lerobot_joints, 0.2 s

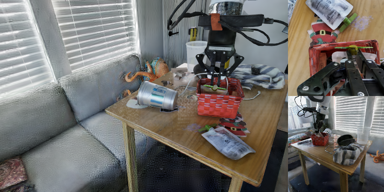R joints -10 -17 17 -135 25 109 57, 403 140 109, -18 32 -93, 87 49 0, 14. Camera 143 596 346, 71 -52 -48, -62 -78 -7
{"j1.pos": -10.1, "j2.pos": -17.3, "j3.pos": 17.1, "j4.pos": -135.0, "j5.pos": 25.3, "j6.pos": 108.6, "j7.pos": 56.8, "grip.pos": 16}

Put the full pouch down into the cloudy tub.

{"j1.pos": -10.2, "j2.pos": -13.0, "j3.pos": 12.9, "j4.pos": -127.8, "j5.pos": 30.3, "j6.pos": 98.6, "j7.pos": 53.0, "grip.pos": 0}
